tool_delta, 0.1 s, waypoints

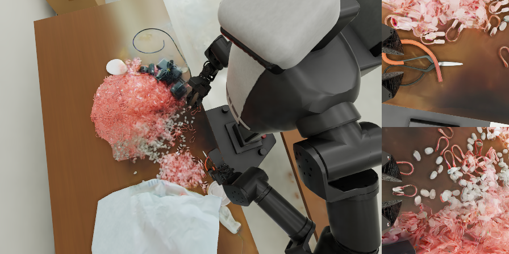R -3 924 401, -41 82 -40, -69 0 72, 27. L 116 929 53, -16 95 26, 86 0 51, 24. Camera 943, 0 96 28, 100 0 0

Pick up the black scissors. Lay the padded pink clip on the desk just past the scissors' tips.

R497501506500500500473 L500501503500500500476
